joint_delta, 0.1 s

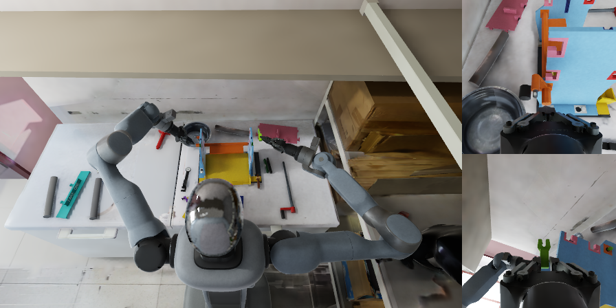R joints 75 6 -113 110 149 -27 -17, 511 -176 298, 55 83 -13, 24 -30 -92, 15. L joints 118 62 -52 -63 -88 -8 66, 598 173 139, 2 -57 -82, -100 -3 -1, 0. Camera -174 -43 1177, 56 1 -83, 1 -100 -1

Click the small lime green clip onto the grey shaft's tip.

R388541527441493514402485
